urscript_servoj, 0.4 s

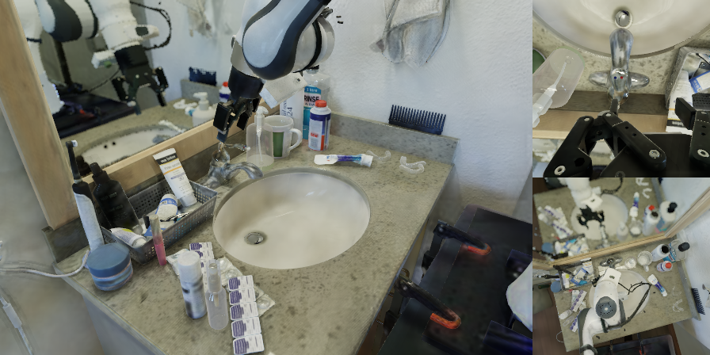R joints 0 20 3 -122 2 163 -10, 663 33 170, 35 4 -93, -16 99 -1, 74. Camera 112 573 503, 55 -66 -51, -77 -64 -1
servoj([0.0024, 0.3446, 0.0439, -2.1314, 0.0339, 2.8428, -0.1715])
rq_move(39)

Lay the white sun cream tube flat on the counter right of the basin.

servoj([0.1582, 0.4660, -0.0230, -2.0023, -0.0085, 2.8650, 0.0644])
rq_move(40)
